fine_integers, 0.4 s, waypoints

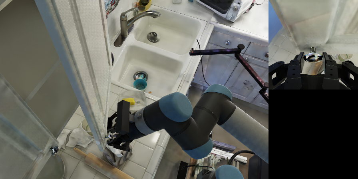R 477 69 519, 61 18 -77, 28 -96 0, 32. Camera 327 313 1263, 15 -50 -85, -96 -29 0
47660,6943,51944,-28408,-4047,-10265,3210

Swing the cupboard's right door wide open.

44443,5471,51945,-27869,-5466,-10056,40
